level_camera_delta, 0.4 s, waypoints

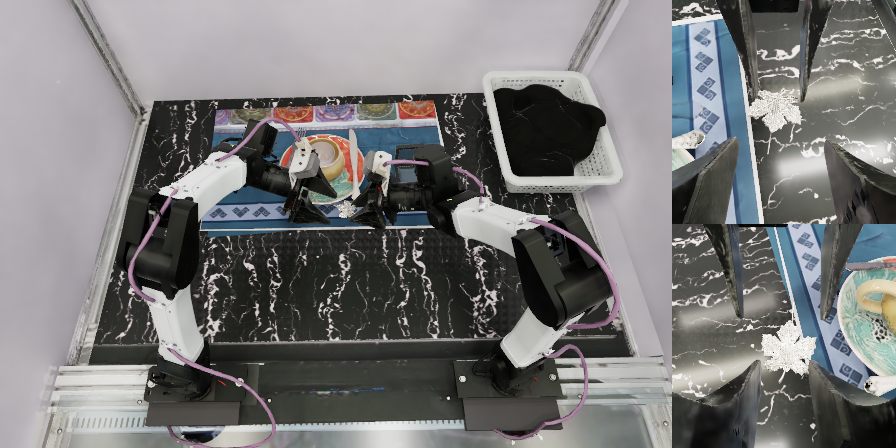R 18 832 514, -94 30 15, 16 1 99, 32. L -38 827 521, 94 30 -17, -17 -3 -98, 61. Camera 982, -2 87 50, 100 3 0

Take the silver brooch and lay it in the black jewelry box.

R500500501500501500488 L532507498502506500499
